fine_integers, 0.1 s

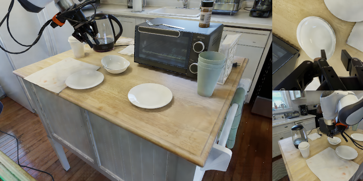R 612 64 141, 22 -40 -89, -25 86 -45, 34. Camera 15 -554 406, 70 46 -54, 53 -85 -4
61186,6383,14113,-4441,28761,-6629,3373

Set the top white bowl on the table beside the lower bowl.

62432,5777,12785,-4321,28657,-7184,3354
